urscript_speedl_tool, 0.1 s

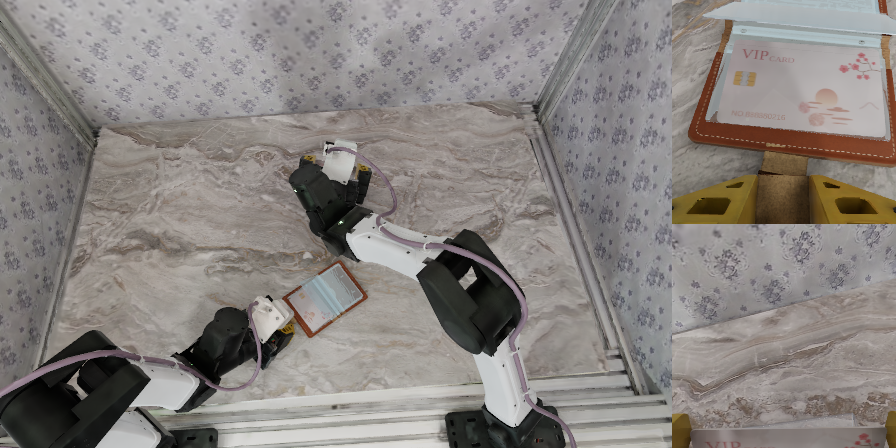R -13 760 540, 9 36 93, 98 14 -14, 84. L -120 899 253, 58 61 54, 68 0 -73, 20. Camera 913, -2 88 47, 100 2 0

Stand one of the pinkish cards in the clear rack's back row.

speedl(in_tool([0.057, -0.008, 0.094, 0.00, 0.11, 0.15]), a=5) # right
rq_move(41) # right
speedl(in_tool([0.000, 0.000, 0.000, 0.00, 0.00, 0.00]), a=5) # left
rq_move(208) # left
